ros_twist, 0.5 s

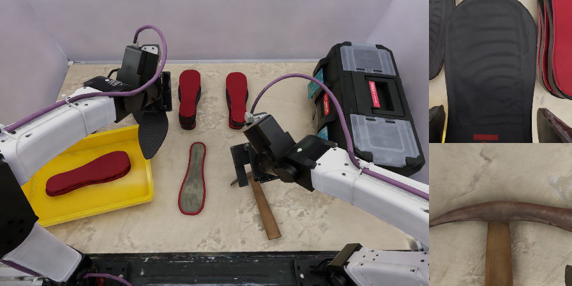R 246 -128 91, 45 12 -88, 26 -97 0, 90. L 437 157 150, 72 2 -70, 2 -100 -1, 58. Camera 0 -7 694, 49 -1 -87, -1 -100 0

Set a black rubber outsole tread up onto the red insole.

right_twist: {linear: {x: 0.000, y: 0.000, z: 0.000}, angular: {x: 0.00, y: 0.00, z: 0.00}}
right_gripper: {position: 0.090}
left_twist: {linear: {x: -0.091, y: -0.075, z: -0.023}, angular: {x: 0.00, y: 0.04, z: -0.08}}
left_gripper: {position: 0.018}
